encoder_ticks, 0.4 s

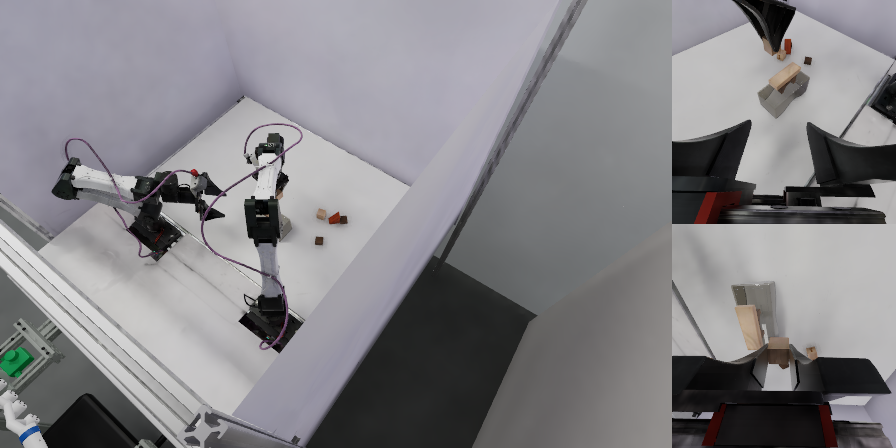R joints 37 120 116 -74 -16 -49, 331 -33 157, -1 33 -94, 100 -4 -3, 30. L joints -55 36 14 6 -7 -2, 180 89 156, 65 -71 -26, -73 -68 1, 90. Camera -210 -711 1301, 42 31 -85, 59 -81 0
2465,3417,3363,1207,1867,1490,30,1424,2458,2211,2121,1968,2020,90

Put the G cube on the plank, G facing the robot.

2555,3346,3311,1207,1888,1550,24,1424,2458,2211,2121,1968,2020,91
